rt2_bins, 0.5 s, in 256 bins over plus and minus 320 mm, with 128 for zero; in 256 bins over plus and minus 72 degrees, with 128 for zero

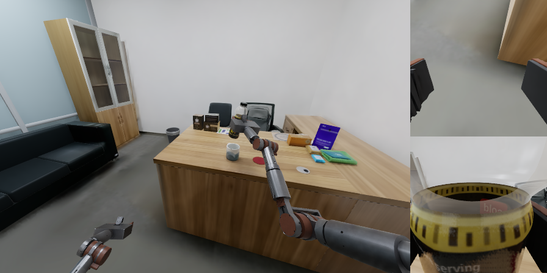R 975 -212 290, 99 9 10, 11 -98 -17, 68. L 666 466 -247, 75 2 -67, 0 -100 -4, 72. Base. Camera 139 2 550, 91 0 -41, 0 -100 0

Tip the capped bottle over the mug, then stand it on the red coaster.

0 122 70 83 115 135 89 55 128 128 128 128 128 128 1 128 128 128
